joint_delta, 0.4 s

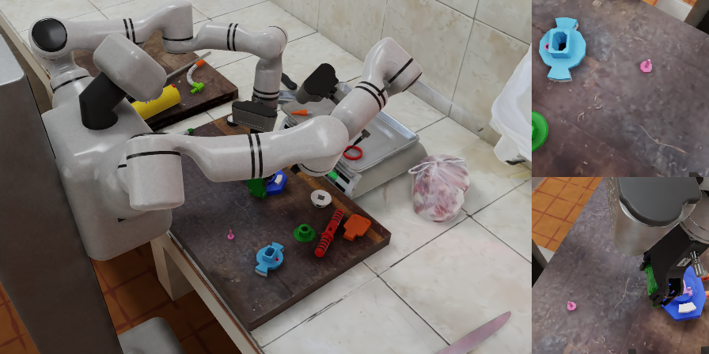R joints 69 73 -103 -41 -81 -111 88, 359 -147 226, -21 45 -87, 91 42 0, 58. L joints -97 -105 123 35 89 95 -81, 312 -34 115, -21 -12 -97, -51 86 1, 50. Camera -221 -833 1010, 42 60 -68, 82 -58 0

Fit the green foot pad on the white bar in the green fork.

R500500500500500500500501 L500504563729577470292486
